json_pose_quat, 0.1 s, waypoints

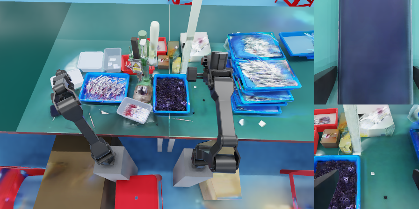R 354 -230 292, 77 0 -64, 0 -100 0, 86. L 297 512 15, -14 34 -93, 93 37 0, 86. Camera -176 -29 941, 47 2 -88, 4 -100 0
{"right": {"position": [0.354, -0.230, 0.292], "rotation": [0.000, -0.906, -0.002, -0.424], "gripper": 0.086}, "left": {"position": [0.297, 0.512, 0.015], "rotation": [0.156, -0.550, -0.813, -0.106], "gripper": 0.086}}

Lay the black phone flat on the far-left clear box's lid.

{"right": {"position": [0.355, -0.230, 0.293], "rotation": [0.000, -0.905, -0.002, -0.424]}, "left": {"position": [0.298, 0.511, 0.015], "rotation": [0.155, -0.555, -0.810, -0.107], "gripper": 0.071}}
